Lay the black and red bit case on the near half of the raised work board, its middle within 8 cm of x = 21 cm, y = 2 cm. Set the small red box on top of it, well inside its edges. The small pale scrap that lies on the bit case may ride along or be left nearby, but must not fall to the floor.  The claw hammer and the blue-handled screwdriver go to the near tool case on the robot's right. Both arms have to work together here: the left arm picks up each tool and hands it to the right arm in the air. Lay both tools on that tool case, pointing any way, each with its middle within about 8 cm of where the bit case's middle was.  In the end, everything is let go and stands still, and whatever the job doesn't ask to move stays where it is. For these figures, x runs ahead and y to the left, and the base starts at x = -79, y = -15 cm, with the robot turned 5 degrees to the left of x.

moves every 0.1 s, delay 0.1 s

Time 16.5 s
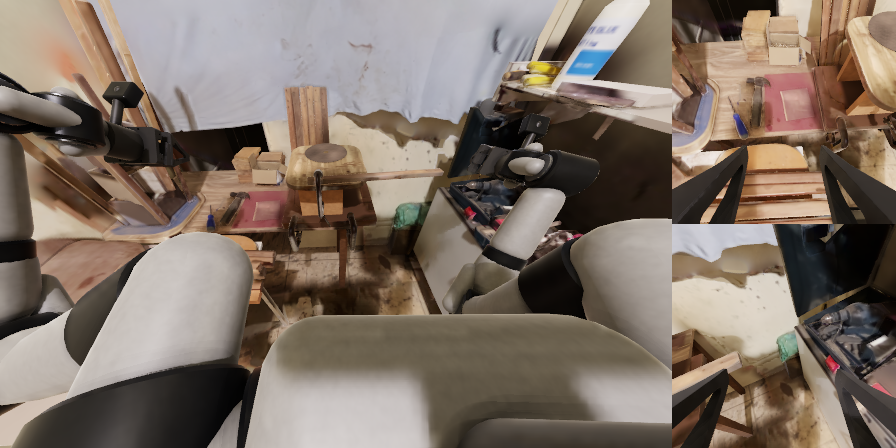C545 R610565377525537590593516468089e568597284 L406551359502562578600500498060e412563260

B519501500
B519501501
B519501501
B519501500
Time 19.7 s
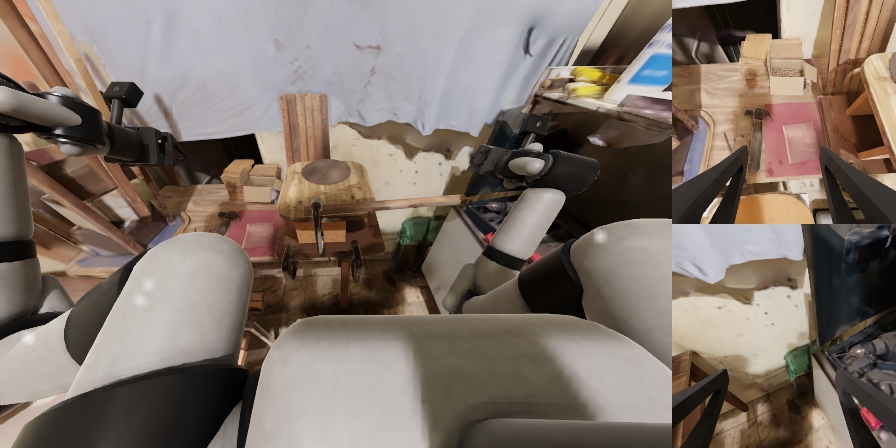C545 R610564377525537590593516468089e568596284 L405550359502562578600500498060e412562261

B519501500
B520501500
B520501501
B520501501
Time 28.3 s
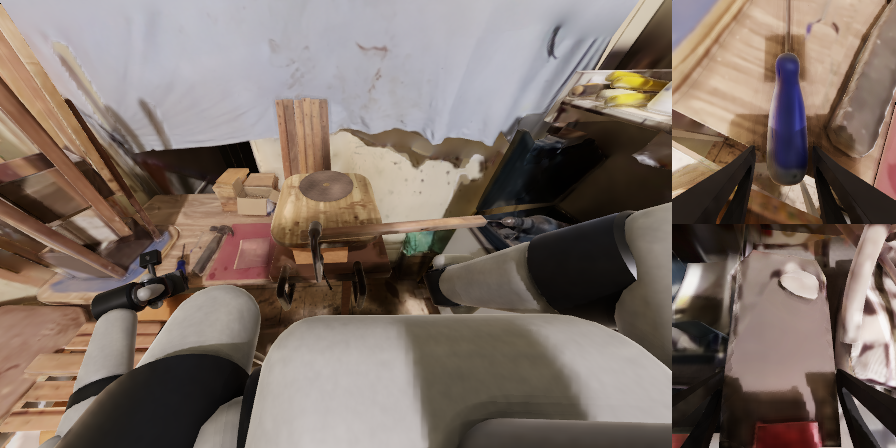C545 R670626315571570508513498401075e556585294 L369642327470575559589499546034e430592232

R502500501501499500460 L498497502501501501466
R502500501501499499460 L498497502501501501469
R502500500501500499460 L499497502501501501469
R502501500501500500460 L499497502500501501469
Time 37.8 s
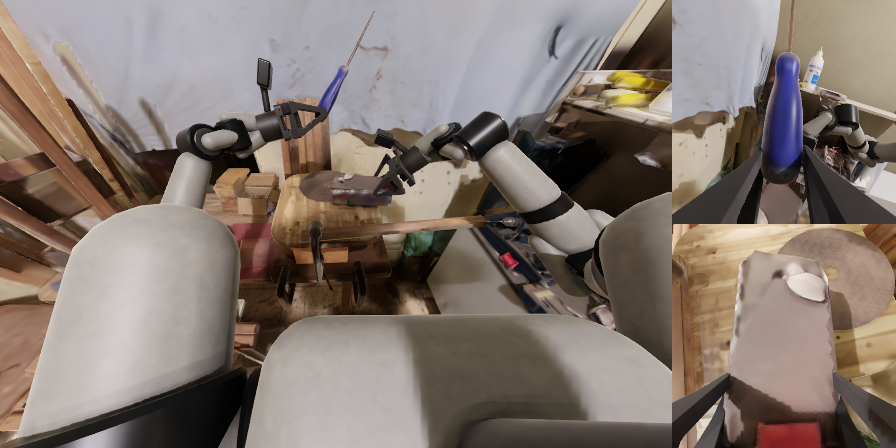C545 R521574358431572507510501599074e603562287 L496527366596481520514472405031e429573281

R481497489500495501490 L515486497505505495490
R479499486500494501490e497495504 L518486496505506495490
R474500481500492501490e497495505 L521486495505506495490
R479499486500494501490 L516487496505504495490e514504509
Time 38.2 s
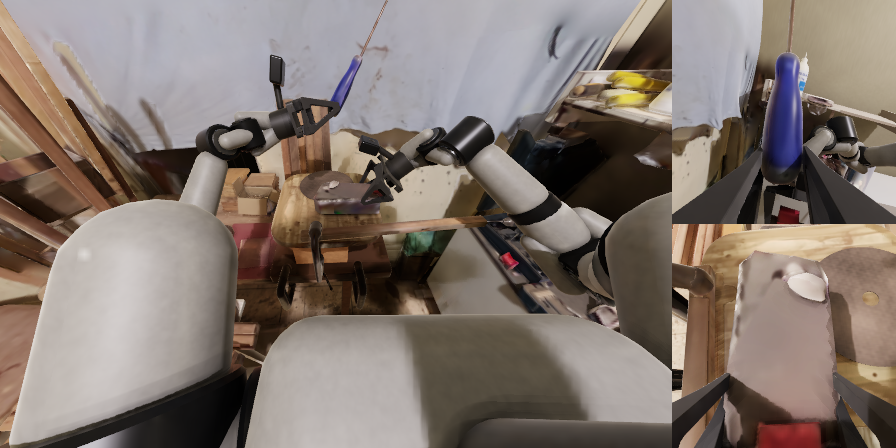C545 R514575352430572500502501600074e602562289 L502524366596476514507475404031e432574284

R491496496 L509490497504503497490
R496501500 L510491497504503497490
R499506503 L511490498504503496490
R500509503 L513490496504504496490
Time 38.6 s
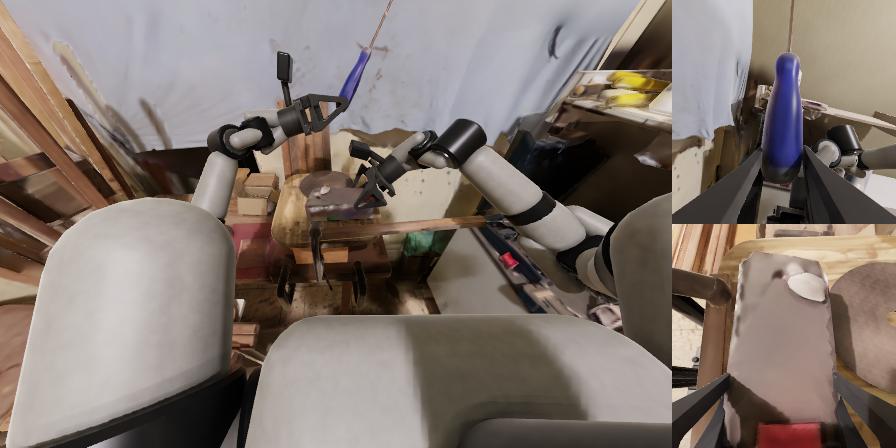C545 R510576349430572498497501600074e601562289 L507522365595471509502478402031e435575287

R500508502 L510491497504503497490
R501506503e503497498 L508491497504502497490
R501506503e504496498 L508491497503502497490
R502505503 L508492497503503498490
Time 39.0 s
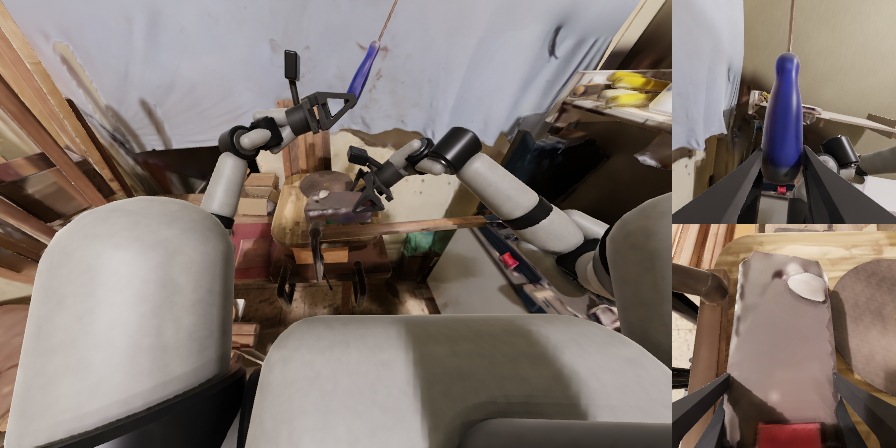C545 R509578348430571497496500600074e601562289 L510521364594467505498480402031e438576288

R504506505 L508492498503503498490
R503507504 L506492498503502498490
R503506503 L504494498503501498490
R503505503 L501495498
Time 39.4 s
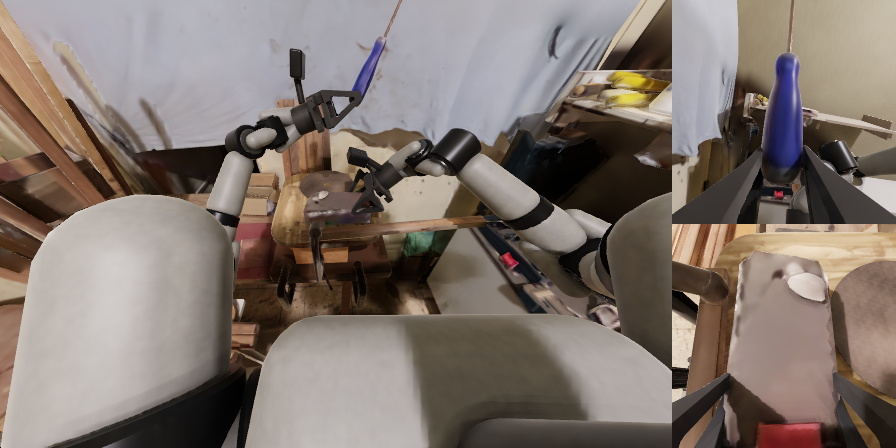C545 R509578348429571498496499600074e602562289 L512520364594466503496481402031e439575289

R503504504 L501496498
R503504504 L501496498
R503505504 L501496499
R503505503 L500497499
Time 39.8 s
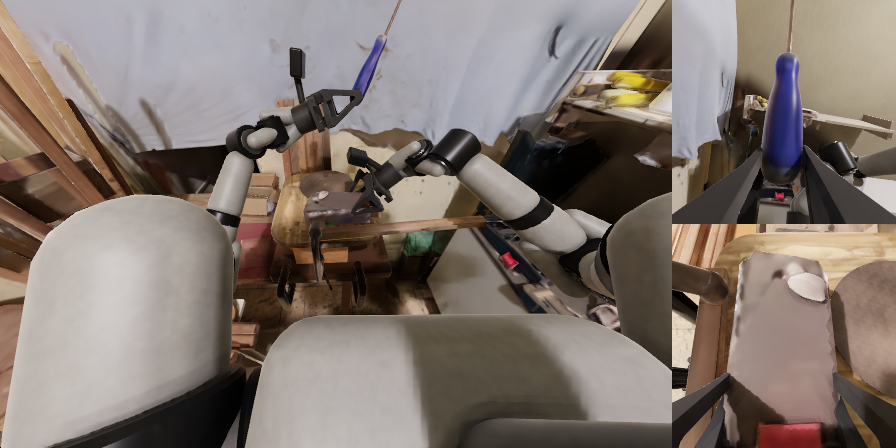C545 R509578349429571498496499600074e602562289 L512519364594465502496483402031e439576290

R503504502 L500498499
R502503501
R502504501
R502503501499501500518
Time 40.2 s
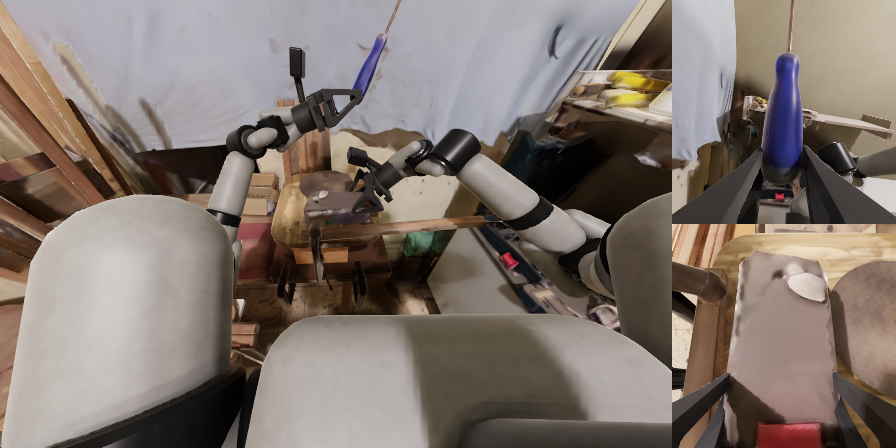C545 R509578349429571498496499600074e602562288 L512519364594465502496483402031e440576290

R502503501499501500518
R502503501499501500517
hold
R499497499
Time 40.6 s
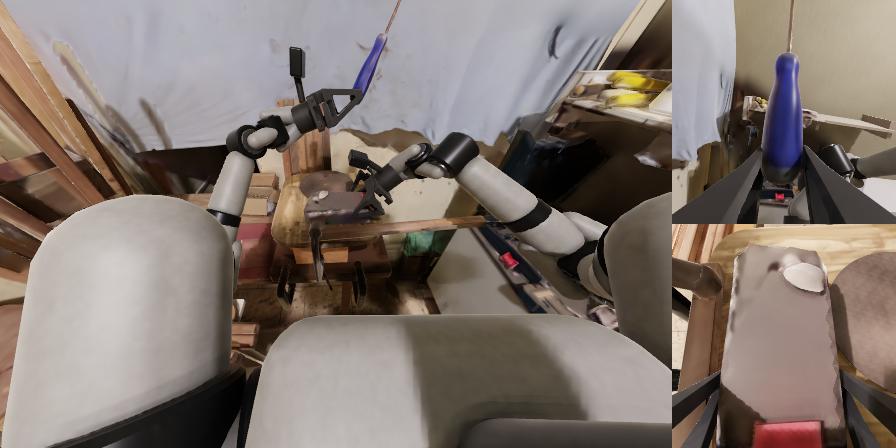C545 R510580349429570498497501600089e602563288 L512519364594465502495483402031e440576290

R499497499
R500498500
R513485500
R526472501
R531465503500500503500
R528467504499500506500
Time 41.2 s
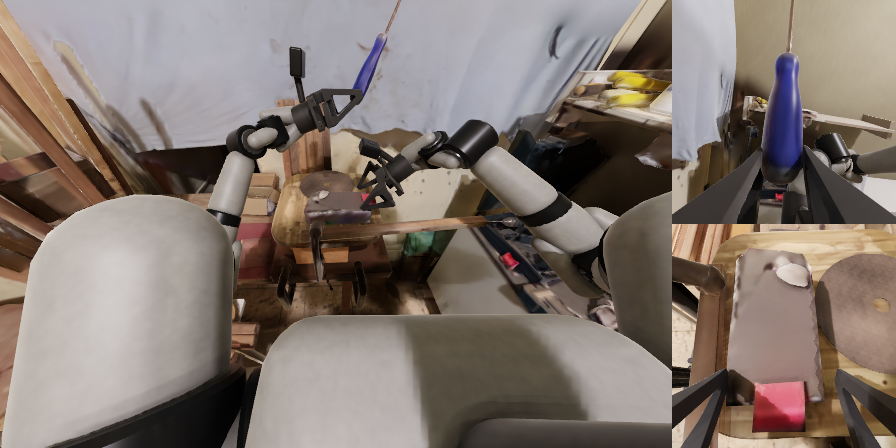C545 R518571352428570500500500600089e605560286 L512519364594465502495483402031e440576290

R524468509499502512500
R520469512498503516500e505506492
R518469514497504519469e501508495
R515465514497504519469
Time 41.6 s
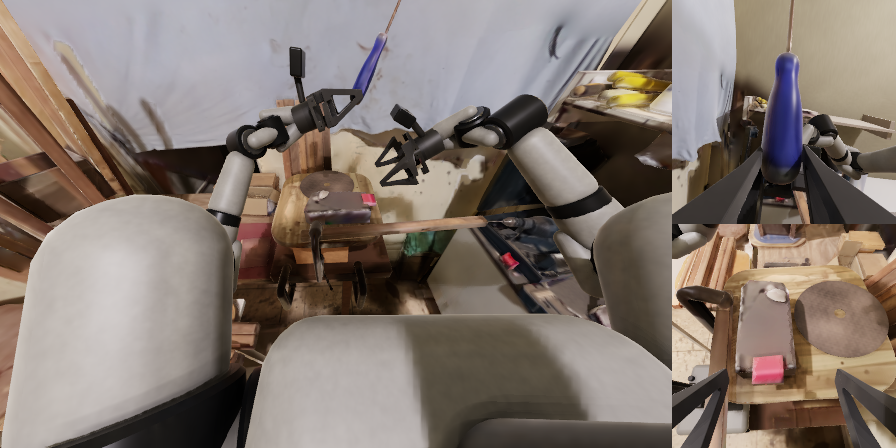C545 R527558356418556502503501600083e608560284 L512519364594465502495483402031e440576290

R514459515498504519481
R511455512497502519500
R509451510497502519500
R507447509496501519500
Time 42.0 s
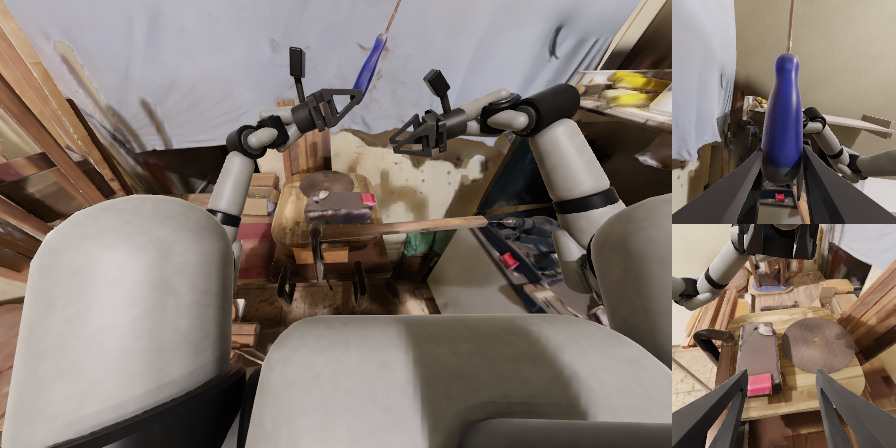C545 R534540362405531506509507599057e605562286 L512519364594465502495483402031e440576290

R503442507497500518500
R501441507497500517500
R497440505497500516500
R495440504496499515500
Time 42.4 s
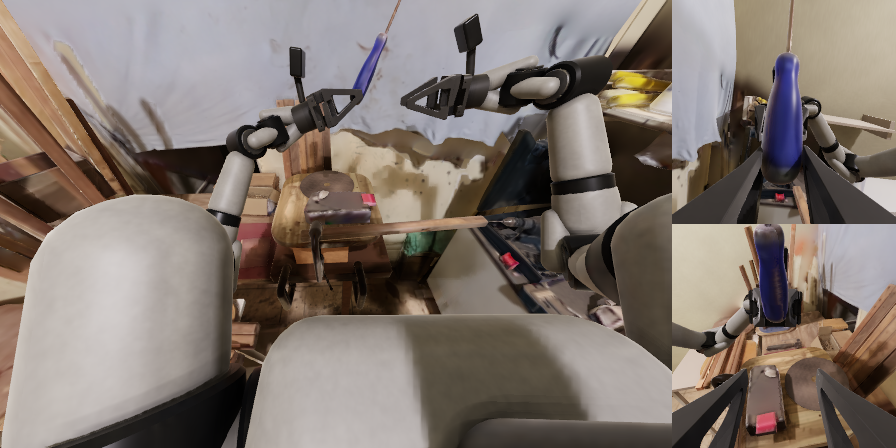C545 R535517365401508507508515599057e600560293 L512519364594465502495483402031e440576290

R495462501498498509500
R497485500500499503500
hold
hold
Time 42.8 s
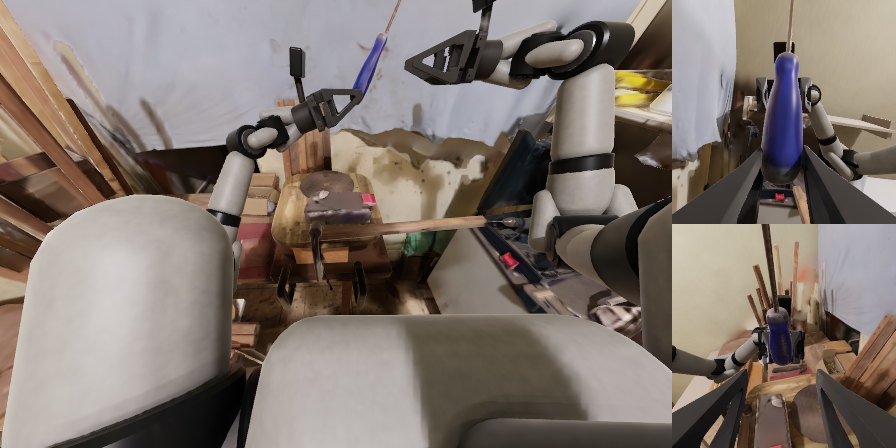C545 R534507366400502506506516598057e596557297 L512519364594465502495483402031e440576290

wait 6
R485499500
R473499501
R475499499
R479496497
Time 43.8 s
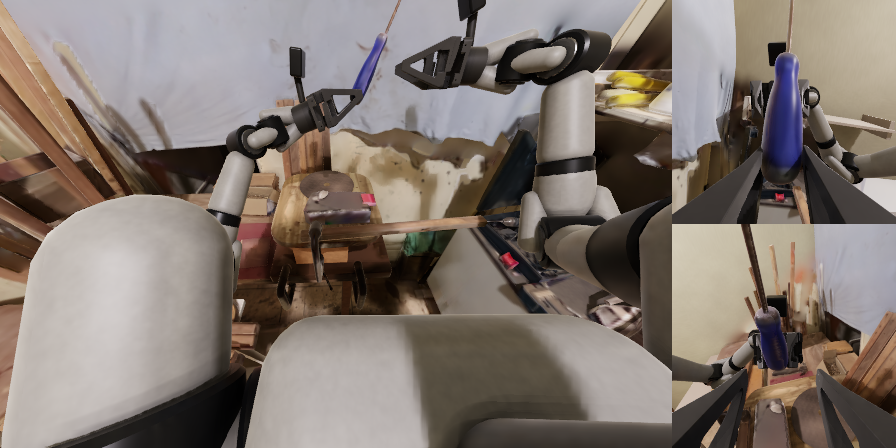C545 R527509367400500505505519598057e592558299 L512519364594465502495483402031e440576290

R481495498
R479496497
R483496498
R488496499
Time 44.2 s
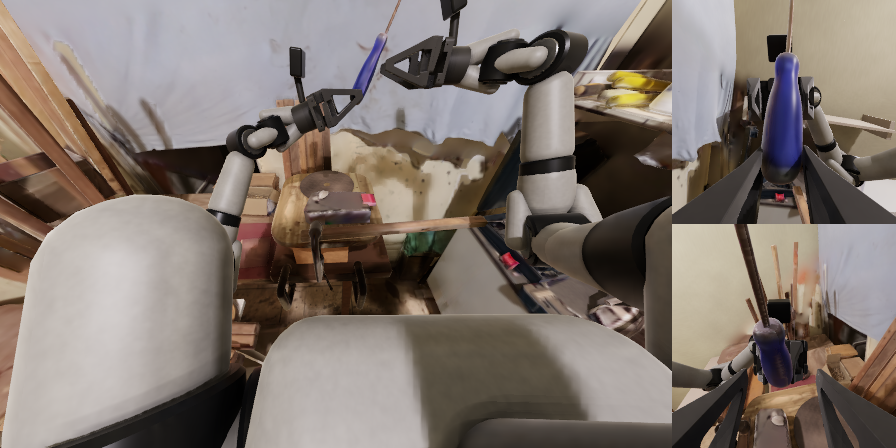C545 R521509367400500506506519598057e589559301 L512519364594465502495483402031e440576290

R489497498
R490498498
R490497498
R490497498
